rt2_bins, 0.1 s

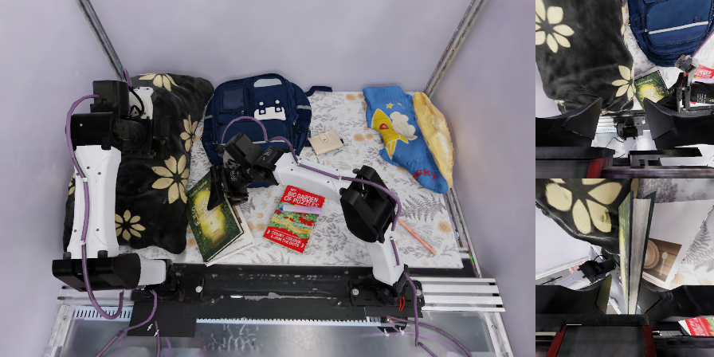R 205 167 134, -8 72 -69, 33 -63 -70, 49. L 272 314 297, 57 -3 -82, -7 -100 -1, 82. Camera -186 4 946, 51 2 -86, 2 -100 -2

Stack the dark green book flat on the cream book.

0 130 122 120 127 130 128 80 128 128 128 128 128 128 14
